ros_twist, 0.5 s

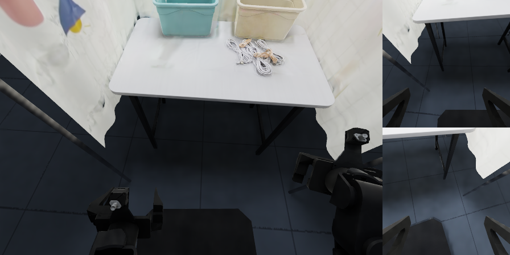R 341 -295 150, 56 -30 -77, -32 -94 13, 99. L 289 162 120, 85 7 -53, 1 -99 -12, 99. Base. Camera 218 24 557, 50 0 -86, 0 -100 0

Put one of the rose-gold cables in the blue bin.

right_twist: {linear: {x: 0.000, y: 0.000, z: 0.000}, angular: {x: 0.00, y: 0.00, z: 0.00}}
right_gripper: {position: 0.100}
left_twist: {linear: {x: 0.000, y: 0.000, z: 0.000}, angular: {x: 0.00, y: 0.00, z: 0.00}}
left_gripper: {position: 0.099}
cmd_vel: {linear: {x: 0.050, y: -0.004}, angular: {z: 0.022}}
